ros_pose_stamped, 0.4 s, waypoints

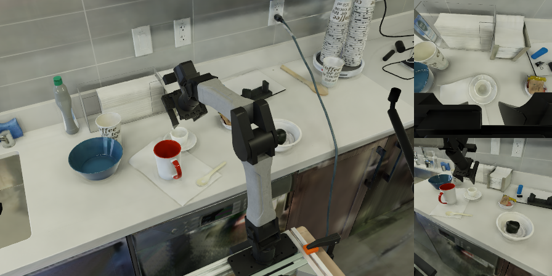R 458 38 130, 64 5 -77, 8 -100 0, 74. Camera -475 401 921, 68 -33 -65, -44 -90 -1
pose: {position: {x: 0.4576, y: 0.0385, z: 0.1299}, orientation: {x: -0.939, y: -0.040, z: -0.342, w: 0.013}}
gripper: {position: 0.0737}

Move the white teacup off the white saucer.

pose: {position: {x: 0.5050, y: 0.0432, z: 0.0457}, orientation: {x: -0.938, y: -0.041, z: -0.345, w: 0.014}}
gripper: {position: 0.0739}
